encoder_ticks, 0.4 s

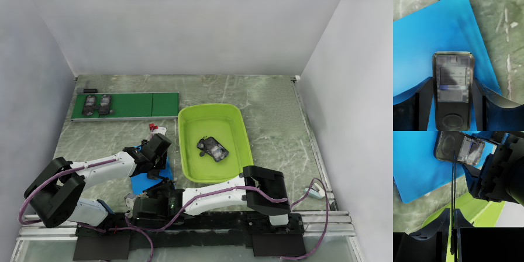R joints 90 110 73 -25 44 -32, 133 96 91, 70 33 -63, 60 19 77, 5. L joints -44 80 37 -16 -23 -29, 246 142 40, 62 -4 -78, -13 -99 -5, 46. Camera -184 8 942, 53 -3 -85, -2 -100 2
3070,3300,2876,1767,2550,1681,5,1548,2962,2470,1864,1781,1720,46

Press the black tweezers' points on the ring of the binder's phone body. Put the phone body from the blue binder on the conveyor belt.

3071,3299,2876,1759,2560,1682,0,1548,2962,2470,1864,1781,1720,30
